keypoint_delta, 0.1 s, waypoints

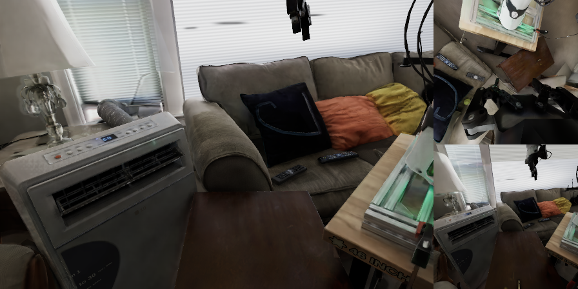R 243 42 758, 8 93 -36, -56 -26 -79, 89. Camera 524, -2 44 90, 100 6 0

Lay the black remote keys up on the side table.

R526534524
